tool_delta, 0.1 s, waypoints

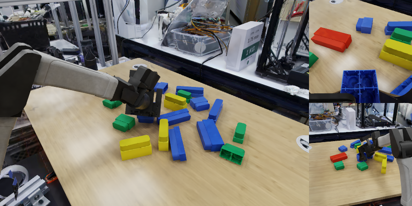R -51 439 606, 12 60 79, 98 3 -17, 74. Camera 468, -2 54 84, 100 4 0

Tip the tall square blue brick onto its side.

R505501499500501498473
